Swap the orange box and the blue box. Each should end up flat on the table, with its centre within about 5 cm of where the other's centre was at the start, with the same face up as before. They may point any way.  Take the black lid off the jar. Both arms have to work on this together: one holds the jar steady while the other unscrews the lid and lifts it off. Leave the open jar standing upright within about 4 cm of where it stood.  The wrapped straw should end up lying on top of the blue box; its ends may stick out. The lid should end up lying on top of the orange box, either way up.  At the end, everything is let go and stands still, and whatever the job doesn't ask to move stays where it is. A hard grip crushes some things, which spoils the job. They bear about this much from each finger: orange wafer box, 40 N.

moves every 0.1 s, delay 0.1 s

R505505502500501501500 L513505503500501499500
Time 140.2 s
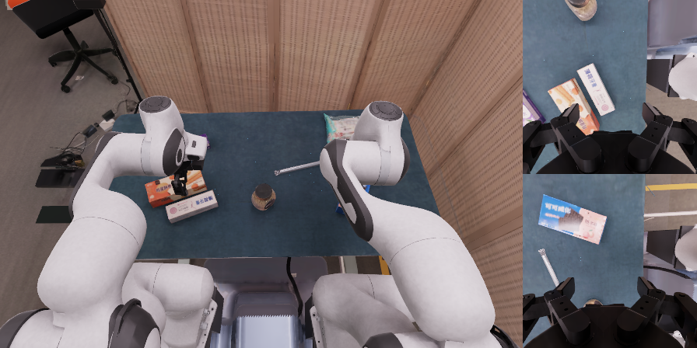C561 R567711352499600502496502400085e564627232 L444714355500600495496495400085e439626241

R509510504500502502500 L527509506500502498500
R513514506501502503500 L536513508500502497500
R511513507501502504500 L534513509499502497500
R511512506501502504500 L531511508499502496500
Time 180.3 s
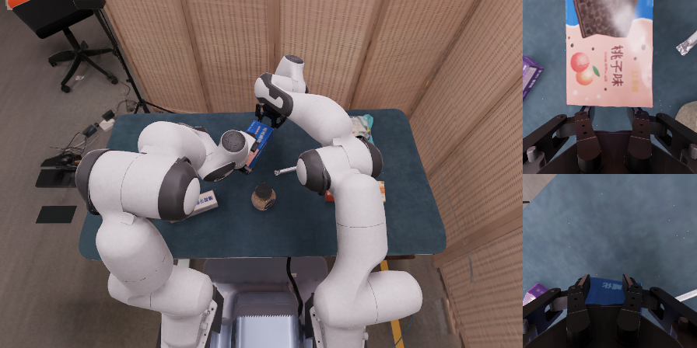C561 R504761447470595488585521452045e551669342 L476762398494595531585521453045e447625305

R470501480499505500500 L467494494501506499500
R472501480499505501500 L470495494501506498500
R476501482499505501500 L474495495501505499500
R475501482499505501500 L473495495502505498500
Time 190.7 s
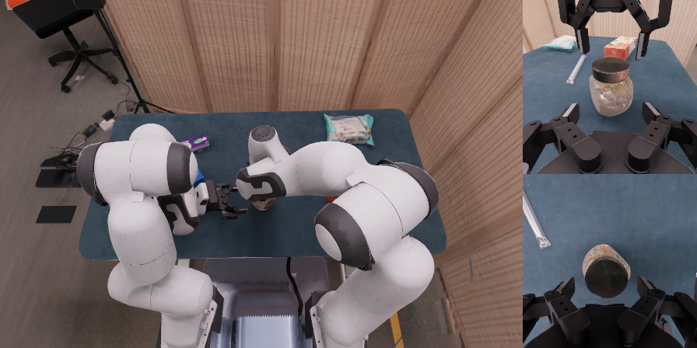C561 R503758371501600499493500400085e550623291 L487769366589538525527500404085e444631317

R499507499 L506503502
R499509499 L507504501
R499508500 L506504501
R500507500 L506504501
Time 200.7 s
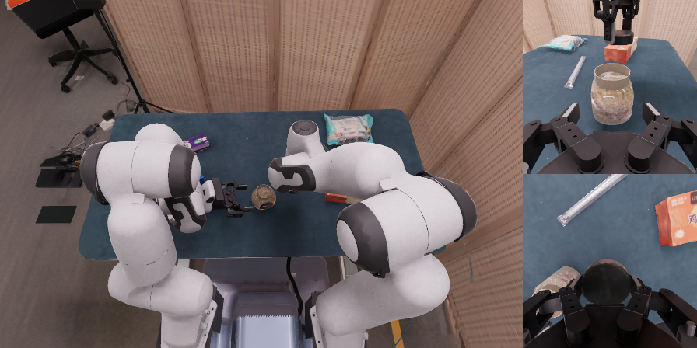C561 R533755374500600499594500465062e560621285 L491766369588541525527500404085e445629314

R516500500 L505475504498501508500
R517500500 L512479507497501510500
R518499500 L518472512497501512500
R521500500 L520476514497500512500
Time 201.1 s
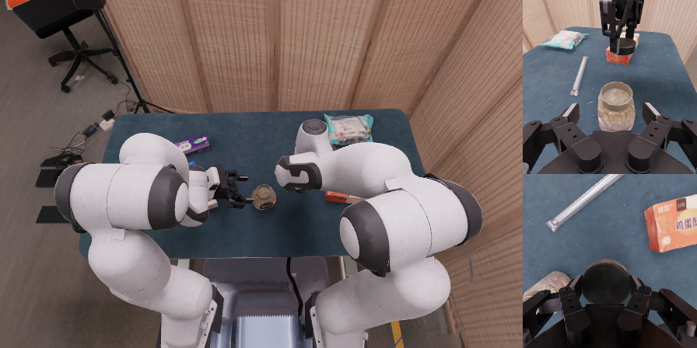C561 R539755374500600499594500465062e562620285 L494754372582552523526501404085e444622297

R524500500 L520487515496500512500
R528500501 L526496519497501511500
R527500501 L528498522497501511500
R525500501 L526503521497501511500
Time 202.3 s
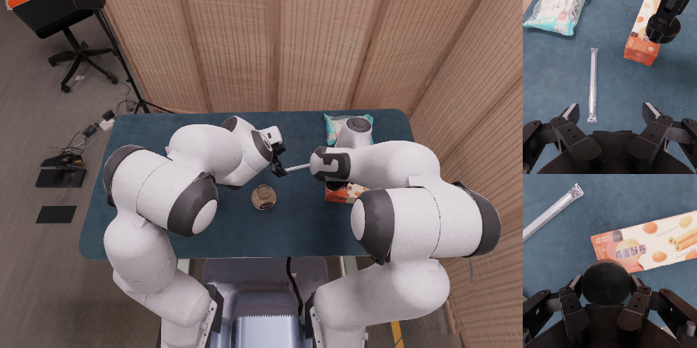C561 R571756377500600500594500465062e567620285 L524749395551585513524500403085e458626304

R526500503 L525501522497501511500
R526501502 L525505521498501511500
R526501501 L526509520498500511500
R522501501 L522515517498500510500
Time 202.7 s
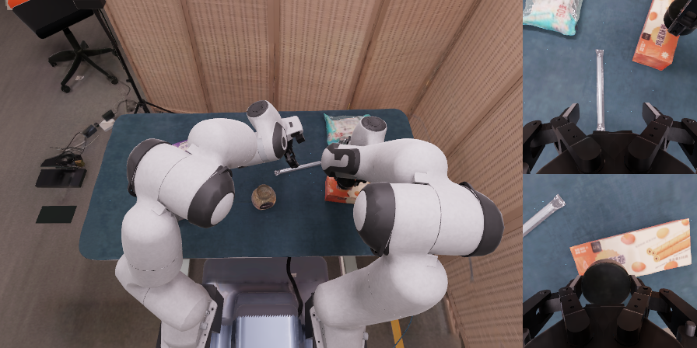C561 R582756378500600500594500465062e568621287 L534750403538592509523500403085e465631311

R519500502 L516515514498500509500
R515501501 L511513512498500507500
R508500501 L507507507499500504500
R507500501 L506506505499500503500
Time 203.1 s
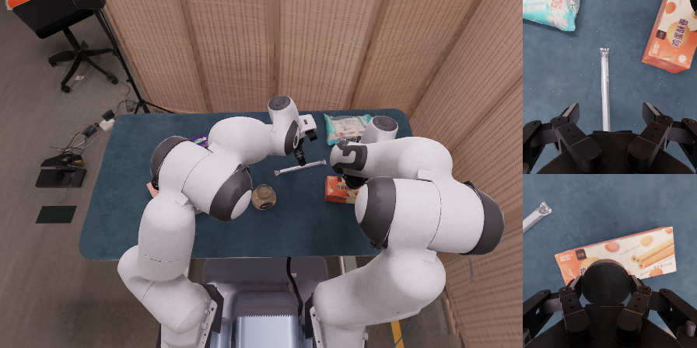C561 R589756379500600500594500465062e570621289 L540756408528596507523500403085e473638316

R507500500 L505507504499500503500
R509500500 L507508505499500504500
R507500500 L507507506500500503500
R505500501 L505505504500500503500
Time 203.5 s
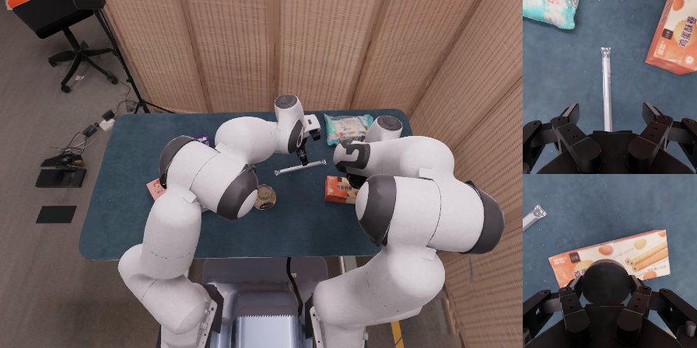C561 R592756380500600500594500465062e570622290 L542759410524597505523499403085e476641318

R505501500 L504505504
R506500500 L505505504500500503500
R505499500 L505505504
R502500500 L503503502
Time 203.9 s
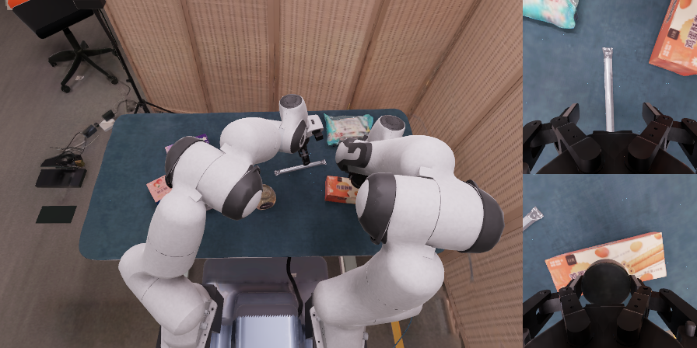C561 R594756380500600500594500465062e570622290 L543761411521598505523500403085e478643319

R501500499
hold
hold
hold
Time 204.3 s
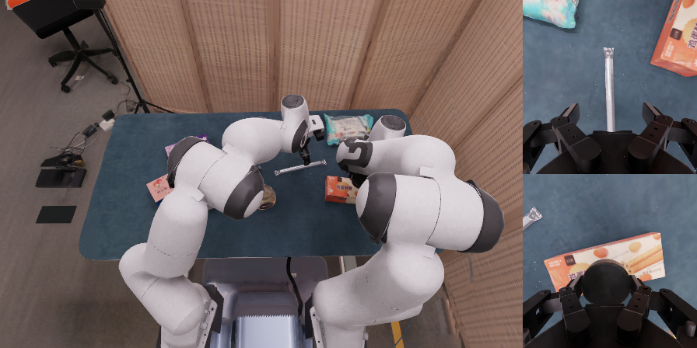C561 R595756380500600500594500465062e570622291 L544761412521598505523500403085e479644320

R500513499 L501514500500500501460
R500527499 L500528501500499501460
R500534500 L501535502500498500460
R499528501 L502528503500498499467
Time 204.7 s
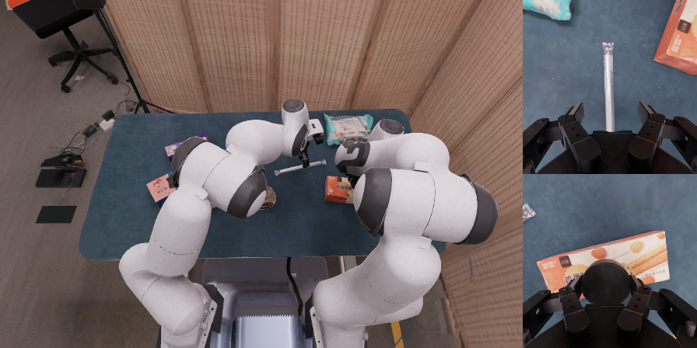C561 R595763379500600499594500465062e570623295 L543769411519598505524500403069e480646322

R498518501 L501517502500500499476
R500509500 L501508502500500499484
R500504500 L501509501500500499493
L501510501
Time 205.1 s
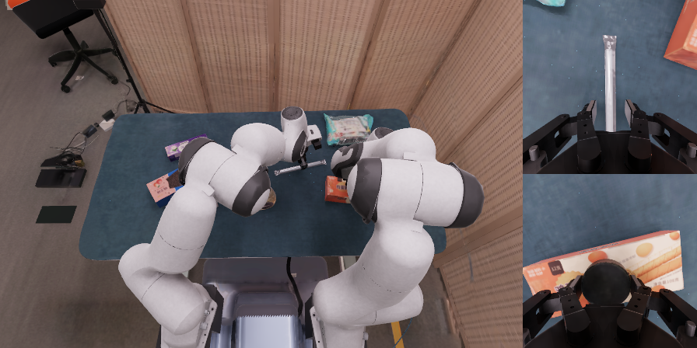C561 R595770379500600499594500465062e569626302 L543776412520598505525500403040e482651325

L501512501
L502510501
L502507501
L501506501
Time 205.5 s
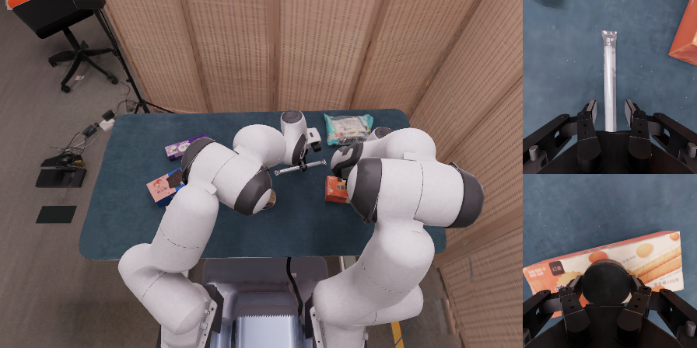C561 R595770380500600500594500465062e569626302 L544780412520598505525499403040e483653326

L500508502
L501508502
L502504501
hold
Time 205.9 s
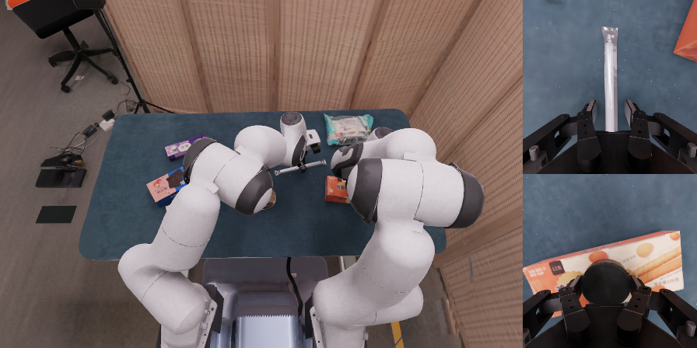C561 R595770379500600500594500465062e569626302 L543782412520598505525499403040e483654327

hold
hold
hold
R500500500500500500520 L500500500500500500460
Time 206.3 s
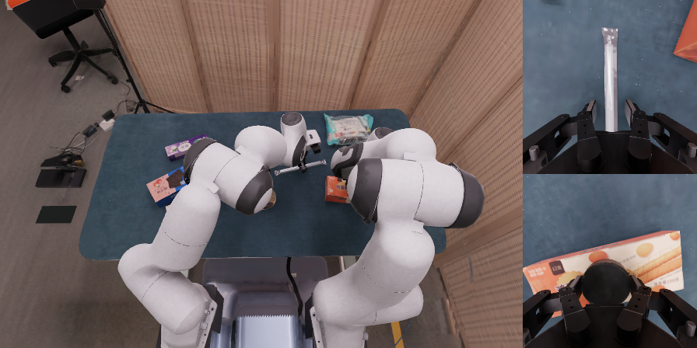C561 R595770379500600500594500465062e569626301 L544782412520598505525500403040e483654327

R500500500500500500520 L500500500500500500460
R500500500500500500520 L500500500500500500463
R500500500500500500513 L500501499500500500472
L500501499500500500481
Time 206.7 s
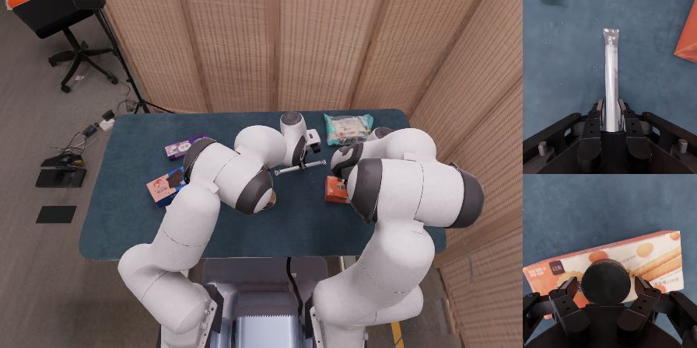C561 R595770379500600500594500465080e569626301 L544782412520598505525500403017e483654327

L499502499500500500485
L499501499500500500485
L499501499500500500485
hold
hold
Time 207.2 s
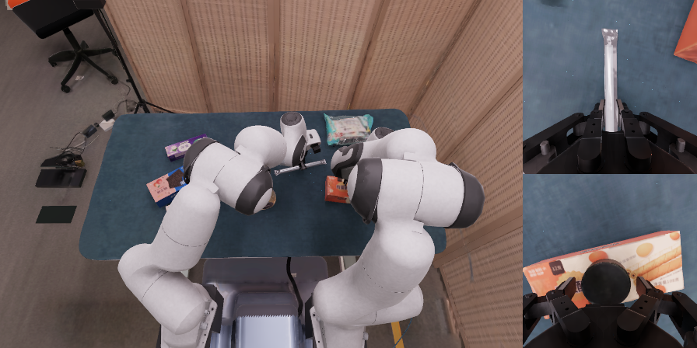C561 R595770379500600500594500465082e569625300 L544782412520598505525500403015e483653326

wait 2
R500479500 L499480499
R500458500 L499459499
R501443499 L500441501
R501446498 L500441502
R501474499 L500471501
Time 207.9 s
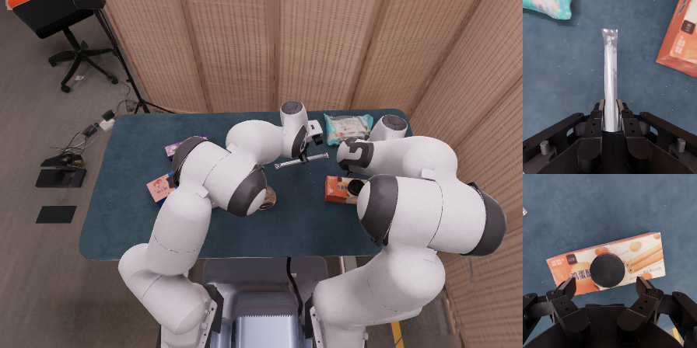C561 R595753380499600501594501465082e570621289 L544766412521598505525499403015e480647322

R501494500 L500493502
R501506500 L500503502
R501503501 L501498504
L502494503
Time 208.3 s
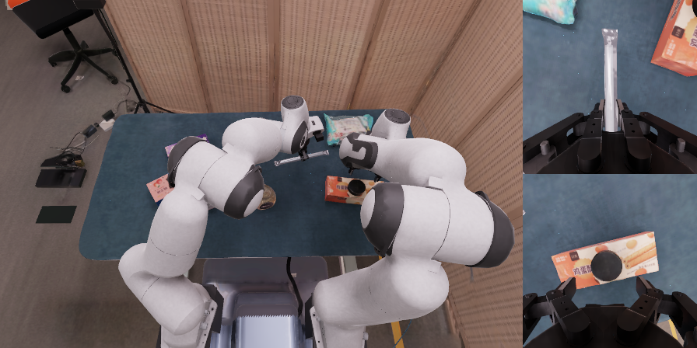C561 R595749379500600500594500465082e571620284 L543762411520598504525499403015e478644320

L502496502
L501498501
hold
hold
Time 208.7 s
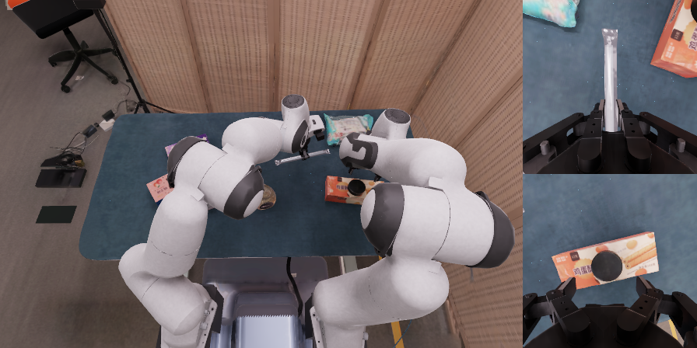C561 R595749379500600500594500465082e571620284 L544761412520598505525500403015e478644320

hold
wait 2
L486500498
L471500496
L461499494
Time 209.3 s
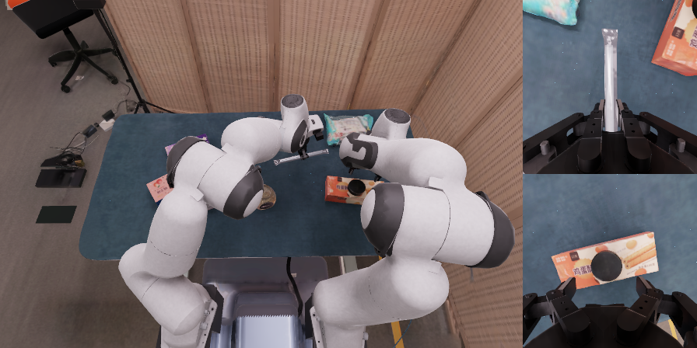C561 R595749379500600500594500465082e571620284 L541761411519598505525500403015e477643320

L464498493
L469499493
L468500493
L465499494
